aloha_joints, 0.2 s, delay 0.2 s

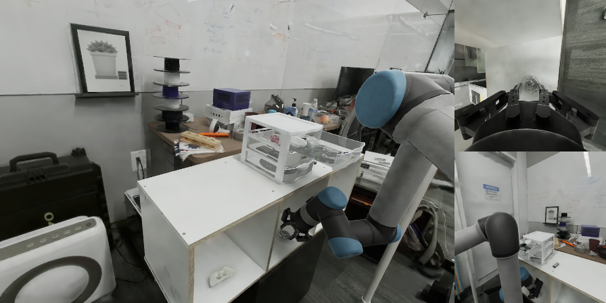R joints -205 -20 108 -205 -83 64, 631 -115 36, 47 -8 -88, -88 -6 -47, 36. Camera 266 533 653, 71 -59 -39, -61 -79 8
[-3.583, -0.358, 1.881, -3.580, -1.444, 1.123, 0.42]

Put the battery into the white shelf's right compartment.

[-3.585, -0.381, 1.911, -3.586, -1.443, 1.122, 0.42]
